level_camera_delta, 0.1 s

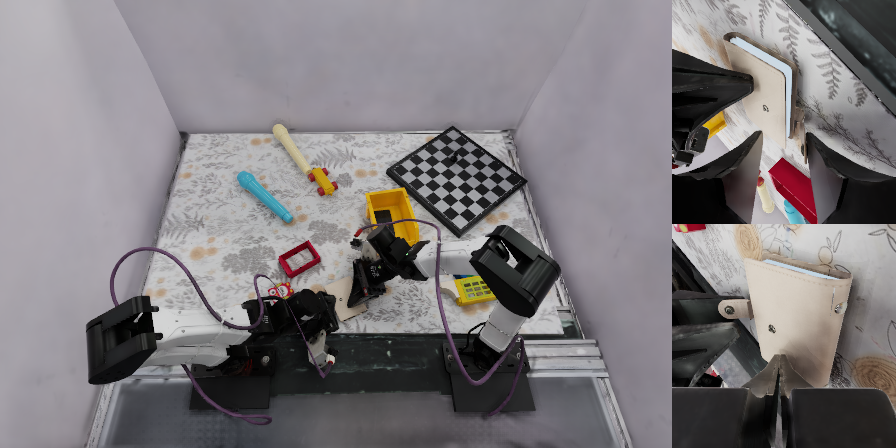R 33 924 337, -72 69 -12, 65 72 24, 0. L -26 918 325, 62 73 28, -67 68 -30, 39. Camera 953, 0 85 53, 100 1 0

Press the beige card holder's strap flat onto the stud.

R503504498499500497500 L518485507500500499491
